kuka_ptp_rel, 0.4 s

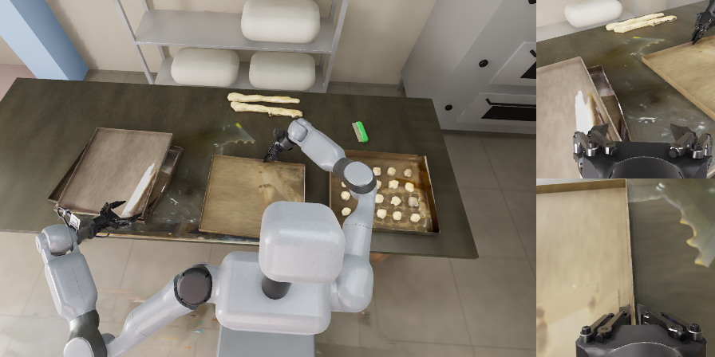R joints 31 77 -83 49 59 -25 -55, 645 67 20, 4 48 -87, 100 -8 0, 12. L joints 126 -37 -112 -95 -38 22 74, 296 567 165, 70 -40 -59, -51 -86 -3, 89. Camera -137 20 1231, 49 2 -87, 6 -100 1

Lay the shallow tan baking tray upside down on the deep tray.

R: PTP_REL {A1 -0.36, A2 1.77, A3 0.00, A4 -2.02, A5 -0.01, A6 0.07, A7 -0.85}
R: GRIP(0.0)
